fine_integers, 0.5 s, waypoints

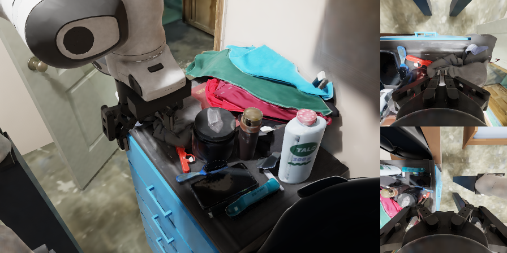R 326 -226 306, -1 -1 -100, -100 0 1, 85. L 476 -37 98, 26 7 -96, -1 100 7, 10. Camera 172 -588 744, 39 56 -73, 82 -57 0
32582,-22642,30607,22086,-22101,-19,8491,47609,-3671,9846,32,28717,974,983

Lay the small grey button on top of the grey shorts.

32584,-22643,30609,22086,-22102,-19,8493,49238,-1608,9207,-111,27700,1226,0
